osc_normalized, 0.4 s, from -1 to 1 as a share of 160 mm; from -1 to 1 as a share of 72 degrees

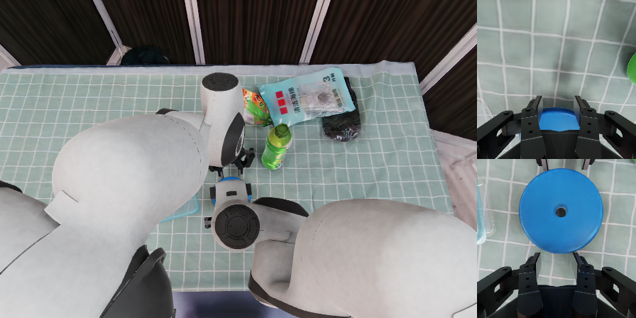R 333 6 47, 21 5 -98, 19 -98 -1, 40. L 464 21 49, -21 -7 -97, 20 -98 3, 40. Camera 192 -10 842, 37 1 -93, 8 -100 2

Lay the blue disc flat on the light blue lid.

[-0.001, -0.003, 0.002, 0.000, 0.000, 0.000, 0.07, 0.000, 0.004, 0.004, 0.001, 0.001, 0.003, 0.06]
